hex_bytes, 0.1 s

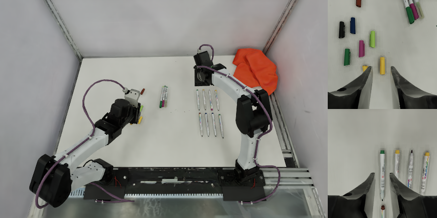R 161 839 625, 0 80 60, 100 0 1, 21. L -162 837 456, 29 56 78, 94 0 -35, 22. Camera 949, -3 87 49, 100 3 0

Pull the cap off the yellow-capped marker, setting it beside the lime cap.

done
